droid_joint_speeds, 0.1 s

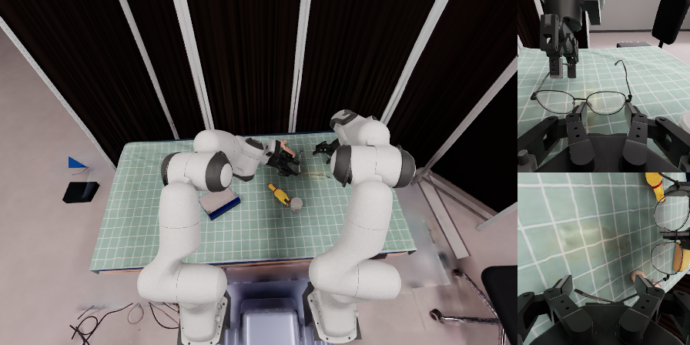R joints -10 35 -5 -104 47 124 99, 629 -295 69, 7 56 -82, 16 81 57, 85. L joints -5 43 -20 -101 -71 127 89, 559 -163 93, -15 -88 -44, -99 16 2, 51. Camera -193 16 1187, 56 0 -83, -3 -100 -2

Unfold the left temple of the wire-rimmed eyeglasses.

[0.00, -0.12, 0.00, -0.18, 0.02, 0.05, -0.04, 0.00, 0.00, 0.00, 0.00, 0.00, 0.00, -0.01, 0.00, 0.88]
